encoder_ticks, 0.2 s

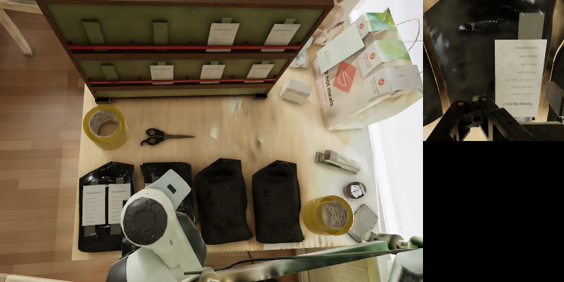R joints 1 89 73 -130 -106 110 34, 517 -60 78, 15 3 -99, -18 98 1, 64. Camera 469 -108 899, 28 -9 -96, 14 -98 13
2056,3065,2879,570,847,3298,2434,64

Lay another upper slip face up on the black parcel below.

2025,3057,2875,540,795,3368,2445,88
